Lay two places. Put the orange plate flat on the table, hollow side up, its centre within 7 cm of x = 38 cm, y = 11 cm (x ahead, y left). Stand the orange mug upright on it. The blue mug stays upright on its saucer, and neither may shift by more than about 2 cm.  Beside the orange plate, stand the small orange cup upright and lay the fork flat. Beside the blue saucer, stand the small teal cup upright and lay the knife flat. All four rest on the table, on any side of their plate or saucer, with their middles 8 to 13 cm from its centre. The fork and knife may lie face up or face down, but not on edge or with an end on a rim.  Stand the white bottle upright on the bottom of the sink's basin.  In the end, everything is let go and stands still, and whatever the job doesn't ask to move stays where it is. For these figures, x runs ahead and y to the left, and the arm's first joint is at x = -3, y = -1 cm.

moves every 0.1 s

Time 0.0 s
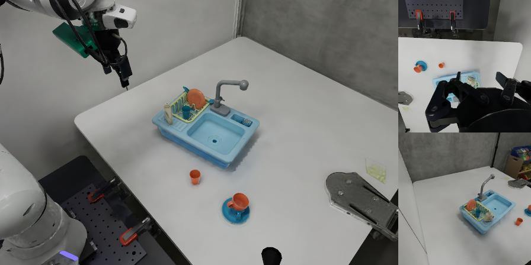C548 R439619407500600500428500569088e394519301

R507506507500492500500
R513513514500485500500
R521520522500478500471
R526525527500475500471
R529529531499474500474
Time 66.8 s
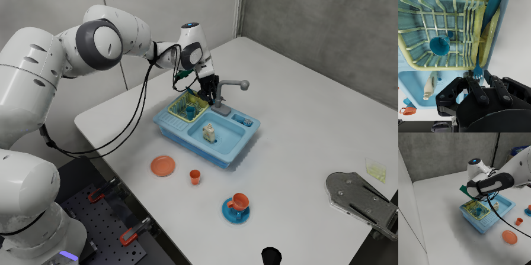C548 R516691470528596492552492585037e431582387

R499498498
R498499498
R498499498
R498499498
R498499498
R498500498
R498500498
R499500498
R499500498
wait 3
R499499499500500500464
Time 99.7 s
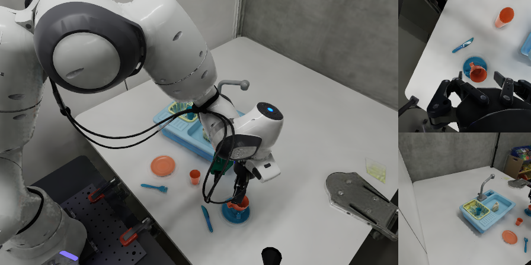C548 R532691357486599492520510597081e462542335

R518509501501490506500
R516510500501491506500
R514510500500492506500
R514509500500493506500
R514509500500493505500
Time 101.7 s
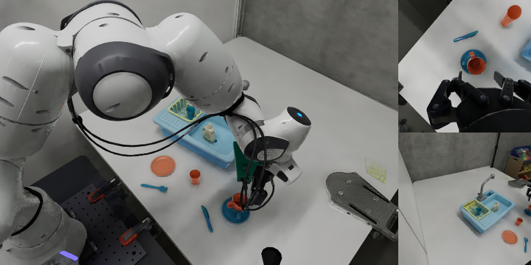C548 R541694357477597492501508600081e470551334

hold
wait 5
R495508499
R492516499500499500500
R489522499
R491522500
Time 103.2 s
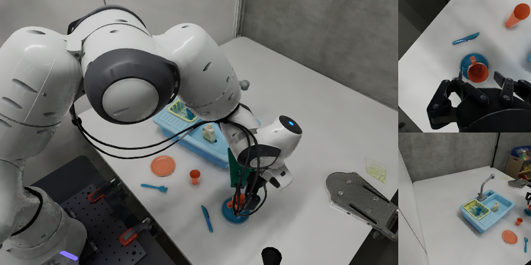C548 R536701357475597492500509600081e472554335

R499516500
R499516500
R500514500
R501511500
R502509501
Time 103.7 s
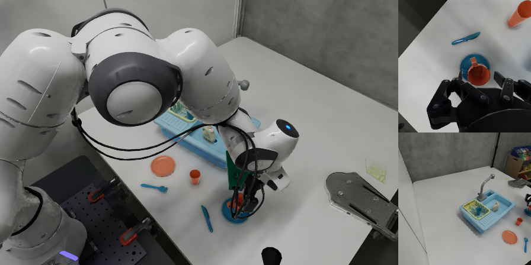C548 R535704357476597492500509600081e473555335

R502507501
R502506501
R501506500
R500504500
R500502500
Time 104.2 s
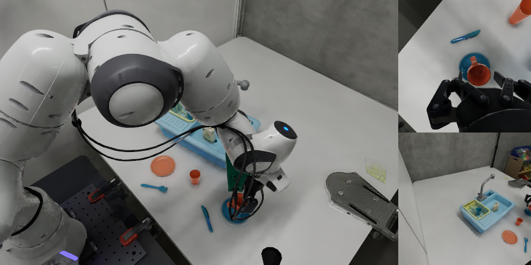C548 R536706357477597492500508600081e473556335

hold
hold
hold
hold
R500499499500499500460
R500499499500500500460
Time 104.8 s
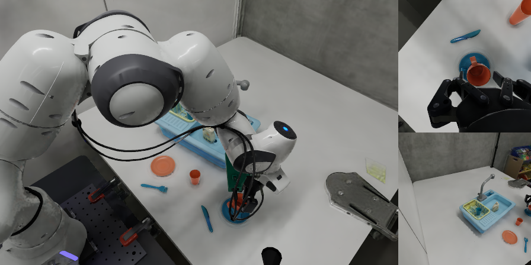C548 R536706357478597492500508600072e473556335

R500499499500500500460
R500499499500500500460
R500499499500500500460
R500499499500500500460
R500499499500500500460
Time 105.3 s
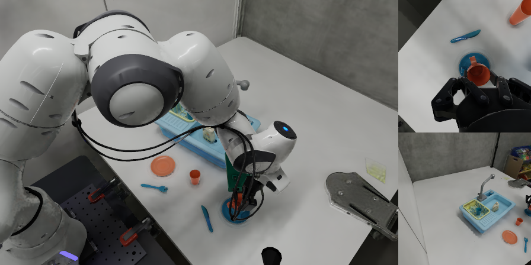C548 R536706357478597492499508600058e473556335

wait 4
R499482501
R498465502
R482453511500500499490
R464446519501500498490
R451456524501501497490
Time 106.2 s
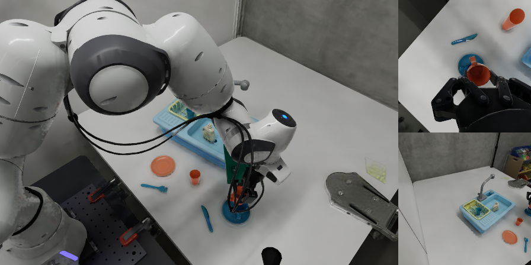C548 R534695360480598493498507600058e467549335

R445467526501502497490
R446478526501503496490
R459487519501503497490
R462492518501503498490
R463494520501503497490
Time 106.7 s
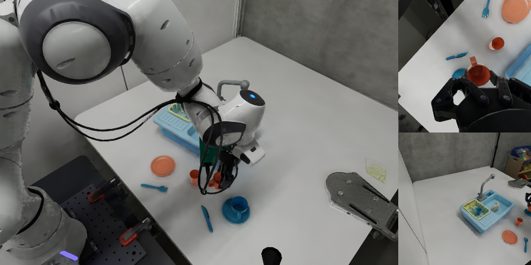C548 R519689367484598493497507600058e457538336

R459495524502504497490
R466495521501503498490
R465496522501503498490
R465496523502503497490
R461497526502504497490
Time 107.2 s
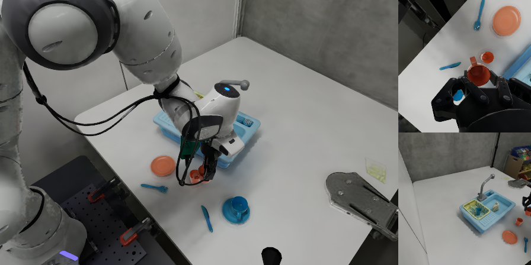C548 R506689374487599494497506600058e451535338

R468497521502504498490
R466497522501504498490
R465498524502503497490
R461499527502503497490
R468499522501503498490
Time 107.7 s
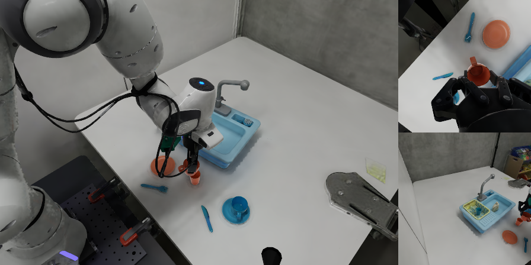C548 R493690382490599495498504600058e446533340

R467500522501503498490
R467502523501503497490
R463504526502503497490
R469503521501503497490
R469507521501503497490
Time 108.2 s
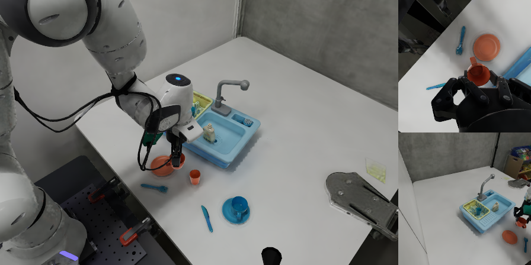C548 R479692391493600497498503600058e441533345

R469511521501503497490
R467516523502503496490
R474515519501502497490
R479522516501502497490
R485525513500502497490
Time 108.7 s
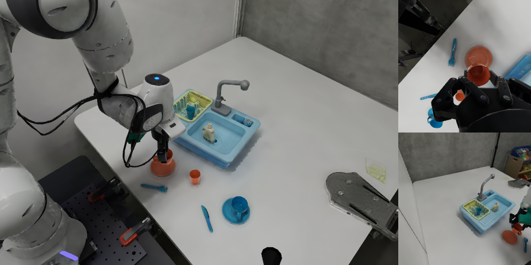C548 R468696397497600499499501600058e438534351

R489528511500502497490
R490527510500502498490
R492524510
R496518509
R500516508
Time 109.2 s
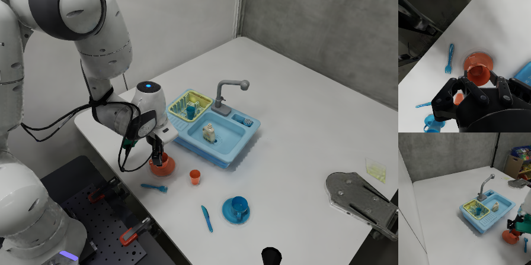C548 R464703398499600499499501600058e438539357

R502514508
R502514508
R502515508
R501516508500502499490
R501516508
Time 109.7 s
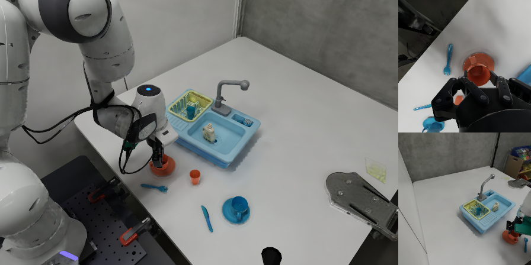C548 R463707399499600499499501600058e439541359

R501514508
R501511508
R502508508
R502506507
R502505507
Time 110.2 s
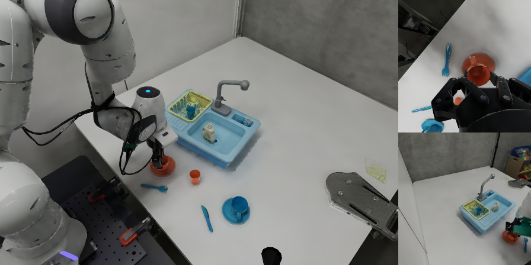C548 R463709400500600500500500600058e440543361

R502505505
R501504503
R500503502
hold
hold
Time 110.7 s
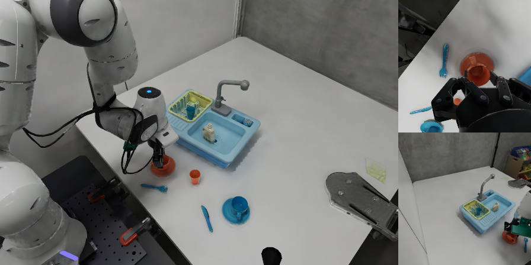C548 R464710401500600499501501600058e440545362

hold
R500498499
R500498499
R500498499
R500498499
R500498499
R500498499
R500498499500500500518
R499498499500500500518
R499498499500500500518
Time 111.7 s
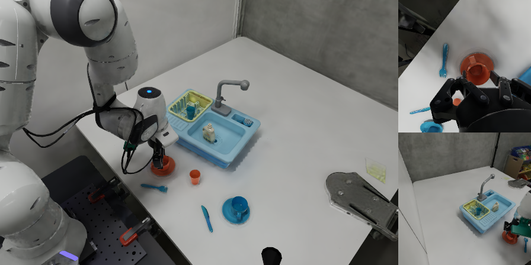C548 R464710401500600499501501600065e440545363

R499498499500500500511
R499498499
R499498499
R499499499
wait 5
R502478505
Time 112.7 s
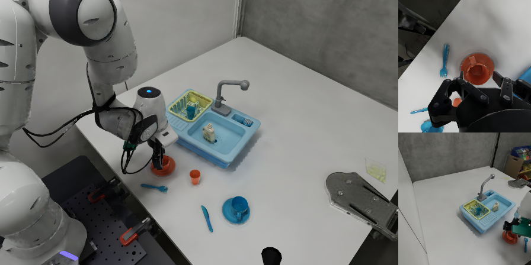C548 R464710401500600500501500600076e439543361

R504456510
R508439521
R511429530
R516433540
R520442549
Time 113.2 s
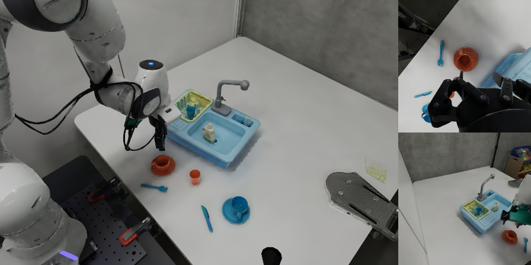C548 R467689411500600500500500600076e433533352

R522463550499500500486
R523481550499500500486
R523495548499500501490
R518504536
R518511538
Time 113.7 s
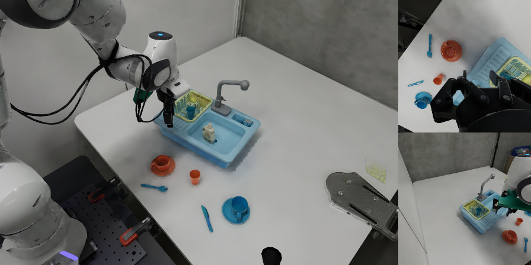C548 R474678426501600501500499600062e432532352

R519515541
R521516548
R517516540
R517517543
R518518545
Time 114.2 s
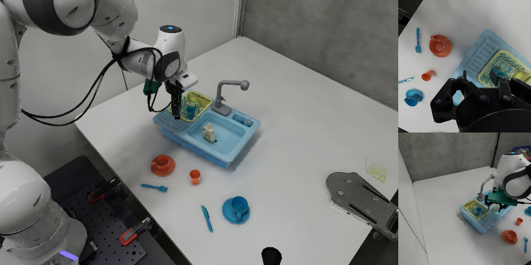C548 R479679437501600501500499600062e435538358

R519517548
R516517541
R515517538
R513517534
R511516531
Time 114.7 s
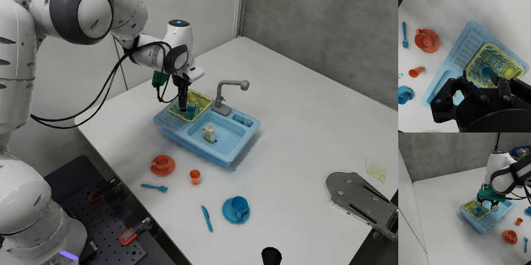C548 R485680450501600501500499600062e438546365

R509515528
R508515525
R506514521
R505514519
R504513517
